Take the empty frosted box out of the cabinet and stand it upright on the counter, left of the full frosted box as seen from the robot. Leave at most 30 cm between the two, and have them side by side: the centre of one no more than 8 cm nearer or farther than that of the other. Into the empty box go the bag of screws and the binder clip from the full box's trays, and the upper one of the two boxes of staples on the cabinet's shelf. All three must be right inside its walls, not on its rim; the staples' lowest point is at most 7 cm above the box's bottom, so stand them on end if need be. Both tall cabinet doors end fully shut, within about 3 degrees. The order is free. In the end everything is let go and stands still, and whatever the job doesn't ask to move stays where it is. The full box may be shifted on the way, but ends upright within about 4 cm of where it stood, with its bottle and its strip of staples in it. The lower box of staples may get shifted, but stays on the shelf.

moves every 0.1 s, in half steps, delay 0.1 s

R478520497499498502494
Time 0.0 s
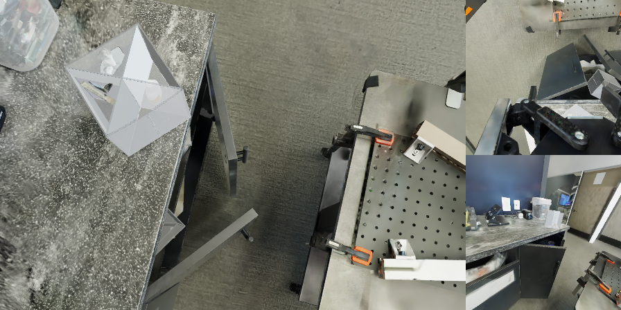C577 R567620309485597518465512407088e686565244

R456540494498498503494
R456540494498498503494
R444552491498498503492
R434556487497498505492
R434554484498500506492
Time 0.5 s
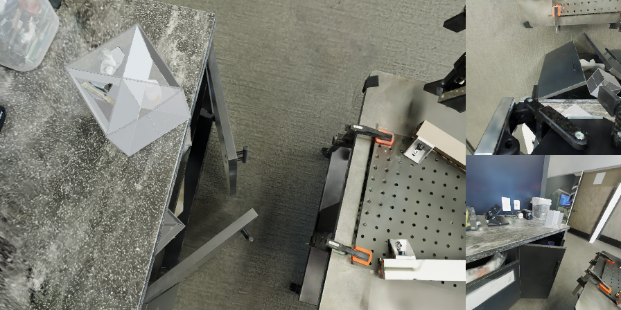C577 R562626309484597518467512406078e682562246

R429560480495500507492
R426562481495500507492
R430556482495500507492
R428558482495498507492
R426560481495498507492
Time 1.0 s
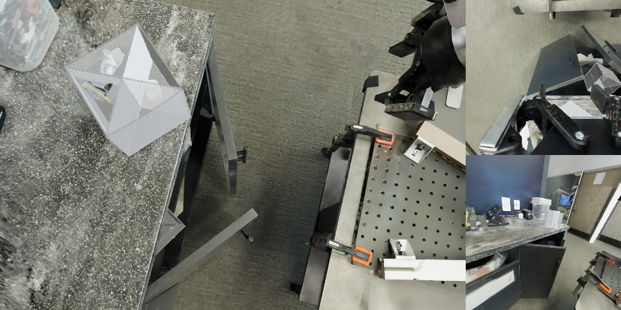C577 R551636308481597518469511406066e674557251

R430556482495500507493
R429560480494500505492
R426562481494500505492
R430556482495500507492
R426556484495500507492
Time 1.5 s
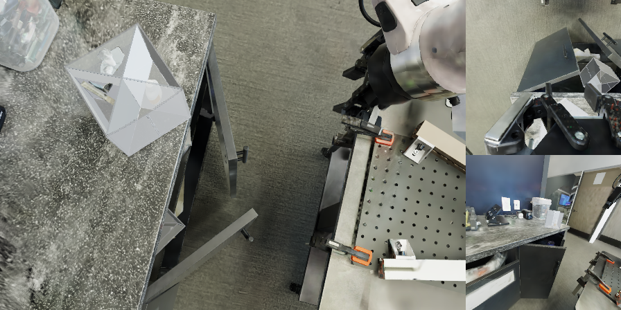C577 R538648306477596516471509405051e660552256

R422556483495500507492
R425550485495500507493
R421552485495500504492
R418556485494500505492
R421552488494500505492
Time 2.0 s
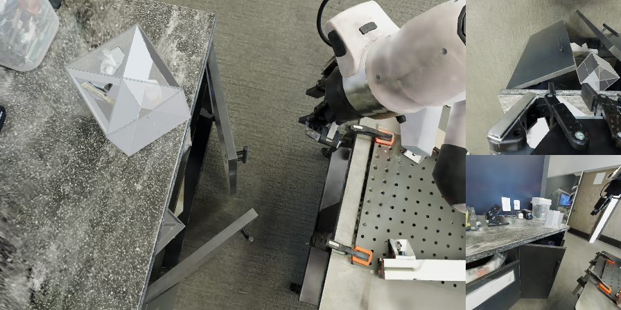C577 R527660304474595515473507404039e646550261

R417556487495500507492
R416558489495500507492
R420552486497500505493
R418554485497500505492
R415556486495500507492
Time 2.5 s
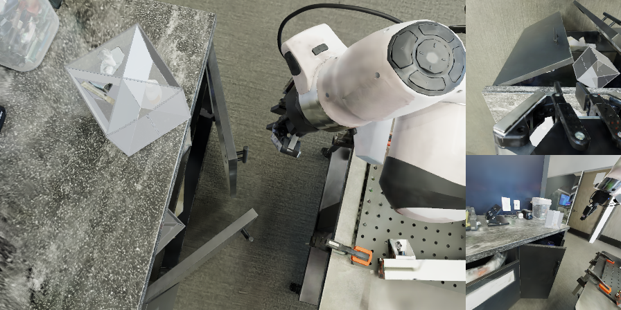C577 R515671302471595513475506403028e629551266

R421552488495500507492
R419556488495500507492
R416560489495500507492
R421554488495500507492
R421560488495500507491
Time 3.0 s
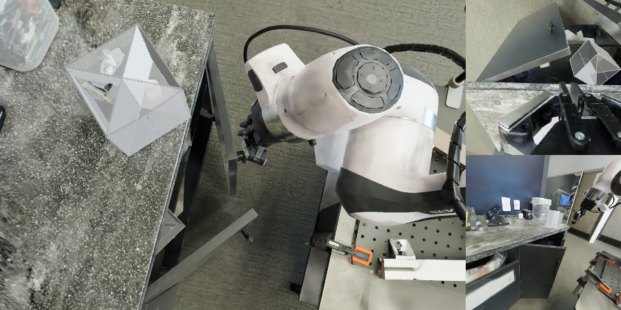C577 R503681301468594512476504403012e614555270

R423566489495500507492
R429562490497502505492
R432570490497502505500
R434574491497502505500
R446558494
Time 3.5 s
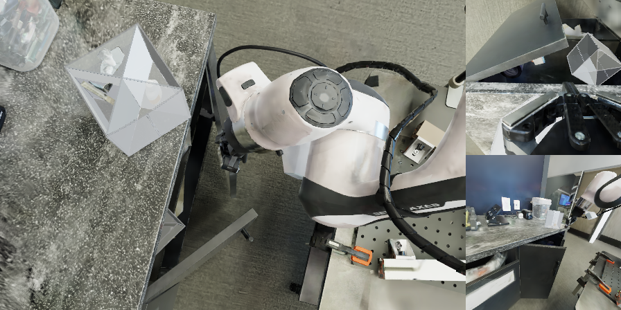C577 R492694299466594510478502403004e599562273

R449564497497502505490
R451566498
R459550496
R463552494
R466550494
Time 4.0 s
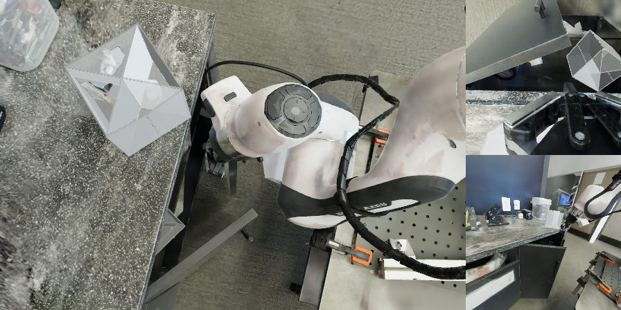C577 R486706299465593509478501402000e588571276

R468546493
R473538496
R475532498
R479526498
R481520499
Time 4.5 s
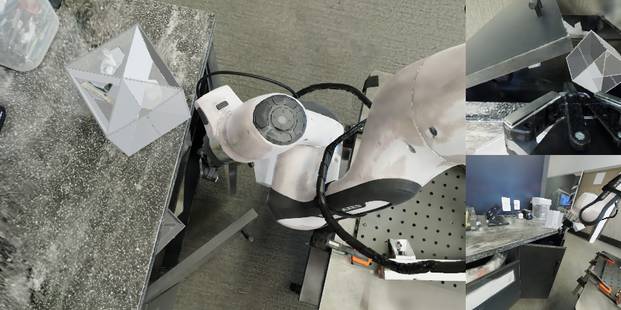C577 R483714298465593509479501402000e583576277

R484518499
R484516499
R484516499
R484516499
R486514500
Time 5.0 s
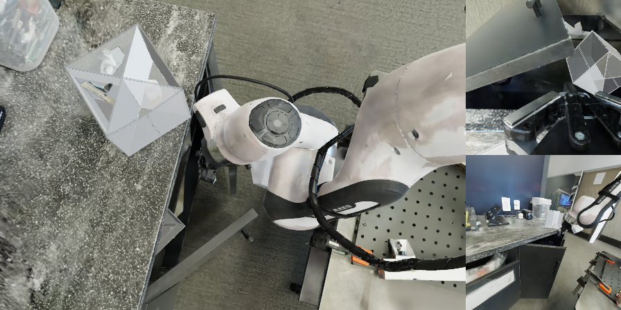C577 R482719298465593508479501402000e580580278

R487508501
R490502500
R490498500
R490496500
R492498502
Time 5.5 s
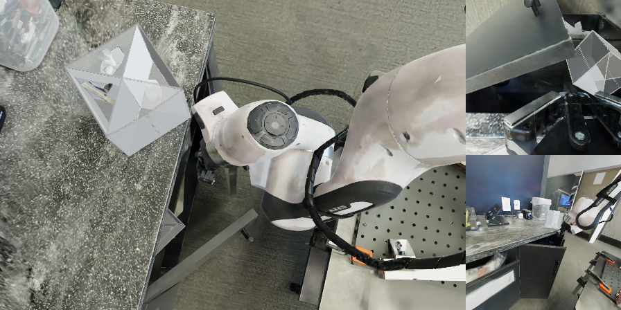C577 R481720298464593508478500402000e579581278

R494500501
hold
hold
hold
hold
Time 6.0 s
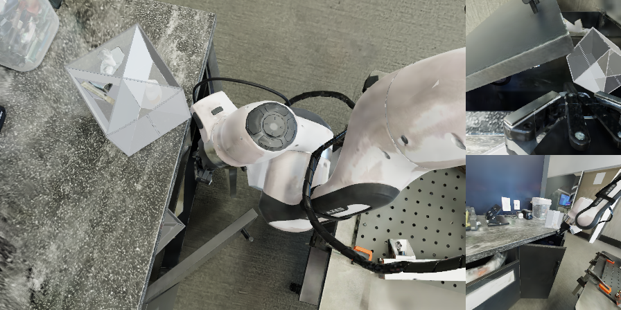C577 R480720298464593509477500403000e578581277

R520500506
R538498511500502500500
R556498514
R572498515498504499500
R582494515
R588486514498504499500
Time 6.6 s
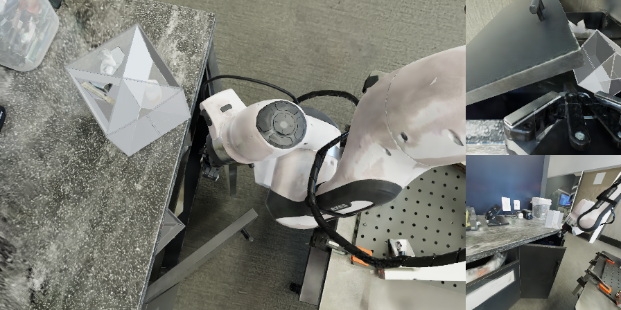C577 R484722301463593510475501403000e579581278

R600480517499504497500
R609476518499504497500
R593478513
R601480518498504496500
R605480523498504496500
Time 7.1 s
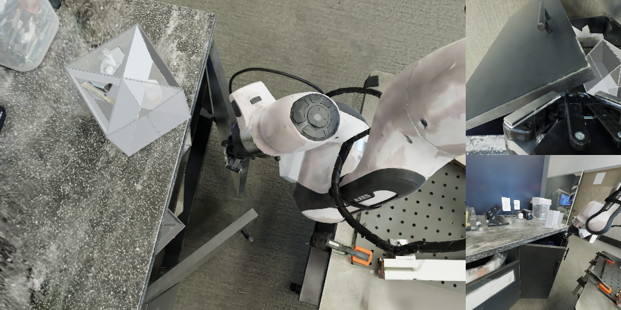C577 R496722305464592511471500404000e582578280

R602482521498504496500
R608482526498504496500
R611482525498504496500
R602482521
R603482527498502496500
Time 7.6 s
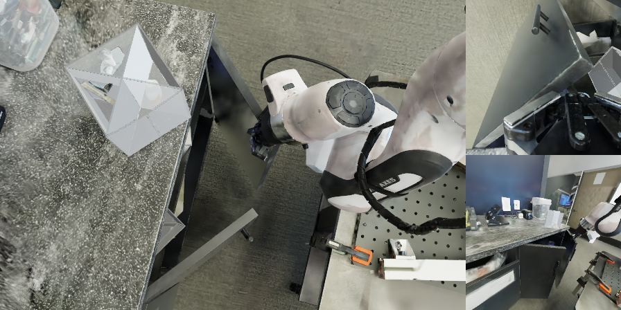C577 R510722312465593514463500407000e587574283

R602480531498504496500
R592480529
R592480531499504497500
R593480534499504497500
R585480529499504497500
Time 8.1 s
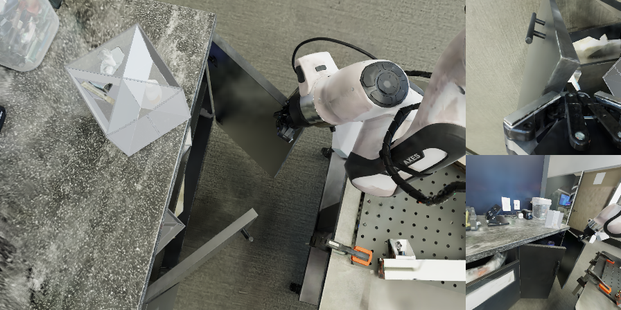C577 R524722322467593516456500410000e592572288

R583480537499504497500
R584480547499506497500
R575480546499504497500
R575480553499506497500
R573480557498506499500
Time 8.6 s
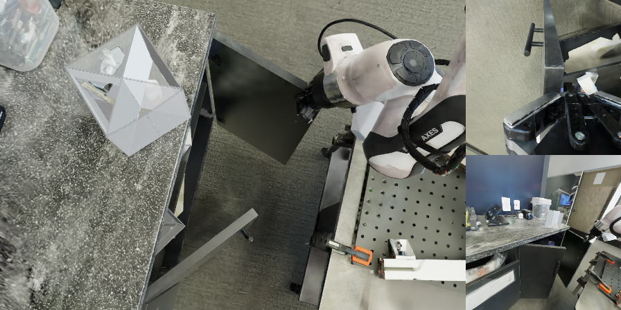C577 R536722332470594519449501414000e597571294

R565480550497506498500
R563480550497506498500
R558482549497508498500
R524482504498498496500
R490482462498490496500
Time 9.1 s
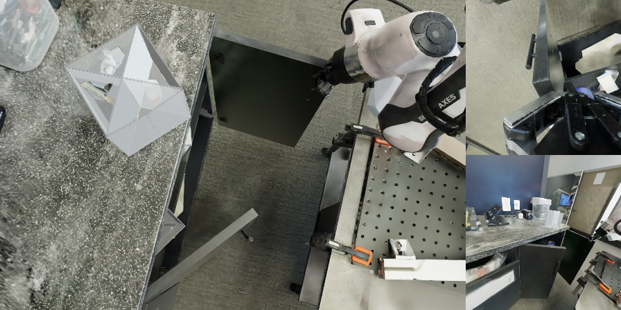C577 R545722344471594521442500418000e603570300

R461482422498480496500
R447482403498478496500
R456482412498480496500
R461482415496484495500
R466482419497484493500
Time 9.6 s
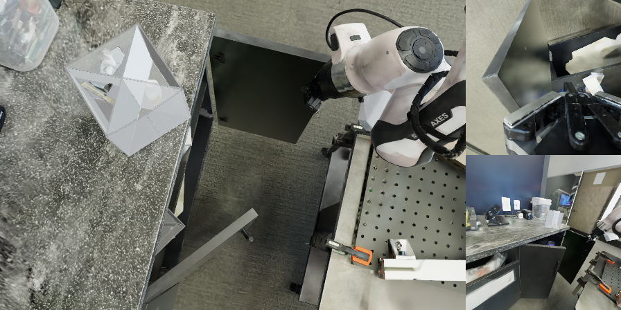C577 R537722334470594518449500414000e599570296

R471482429499486494500
R466482426498486496500
R463482424498484496500
R469484433499486494500
R464484429499486494500
